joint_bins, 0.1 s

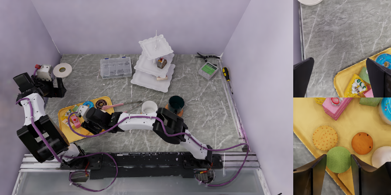R joints 74 132 99 -7 3 3, 176 269 47, 26 72 -64, 94 -35 -1, 44. L joints 36 80 59 -23 33 28, 342 454 160, 80 -9 -59, -11 -99 1, 90. Camera -183 4 944, 52 -3 -86, -1 -100 2

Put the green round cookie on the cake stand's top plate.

125 119 127 120 130 130 94 128 128 128 128 128 128 253
